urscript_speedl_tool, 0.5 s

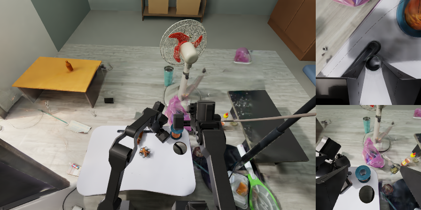R 160 588 411, -2 63 78, 100 1 2, 86. L 8 861 484, 17 98 14, 65 -1 -76, 22. Camera 878, 1 77 63, 100 -1 0

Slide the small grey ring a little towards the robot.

speedl(in_tool([0.000, 0.000, 0.000, 0.00, 0.00, 0.00]), a=5) # right
rq_move(0) # right
speedl(in_tool([0.004, 0.005, -0.023, 0.01, 0.00, 0.00]), a=5) # left
rq_move(255) # left
